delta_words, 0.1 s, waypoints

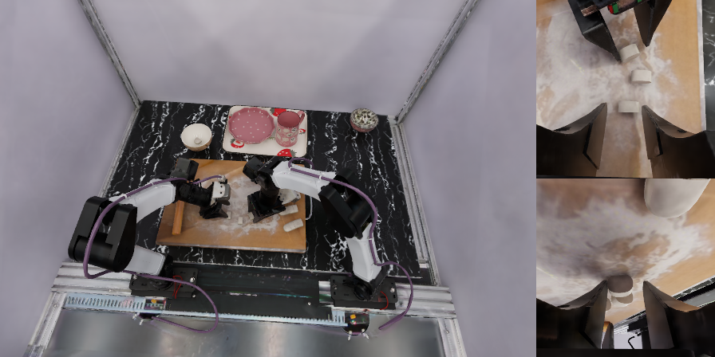R -24 898 385, -11 99 -9, 40 -4 -91, 40. L -118 864 390, 83 55 -1, -3 1 -100, 41. Camera 934, 2 86 51, 100 -2 0

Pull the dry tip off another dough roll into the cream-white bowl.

R right 30 up 45 near 9 tipaway 1 tipleft 1 open 5 L right 46 up 21 near 21 tipnear 1 ccw 4 tipleft 1 open 4
